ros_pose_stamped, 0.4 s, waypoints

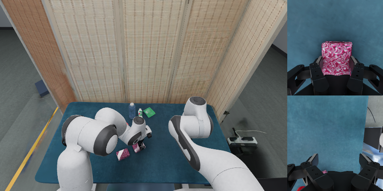R 328 -253 303, 0 -3 -100, -100 -1 0, 85. L 417 14 22, 0 0 -100, -89 -47 0, 53. Camera -113 8 1100, 71 -2 -71, -1 -100 2
right_pose: {position: {x: 0.3284, y: -0.2529, z: 0.3033}, orientation: {x: 0.712, y: -0.702, z: 0.011, w: 0.008}}
right_gripper: {position: 0.0850}
left_pose: {position: {x: 0.4172, y: 0.0139, z: 0.0223}, orientation: {x: 0.856, y: -0.517, z: 0.000, w: 0.001}}
left_gripper: {position: 0.0534}

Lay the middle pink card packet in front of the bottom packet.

left_pose: {position: {x: 0.4166, y: 0.0150, z: 0.0282}, orientation: {x: 0.854, y: -0.520, z: 0.000, w: 0.001}}
left_gripper: {position: 0.0132}
